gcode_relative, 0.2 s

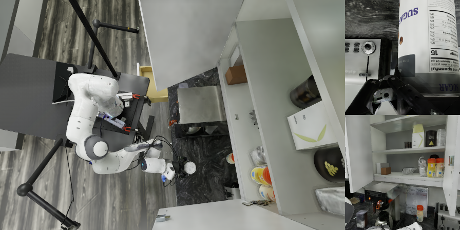R 605 -292 152, 85 13 -51, -17 98 -3, 71. Camera 491 -353 1421, -6 30 -95, 98 19 0

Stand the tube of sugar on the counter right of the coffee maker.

G91 G1 X0.7 Y1.0 Z-0.3 A-0.1 B0.0 C0.0 S30.7
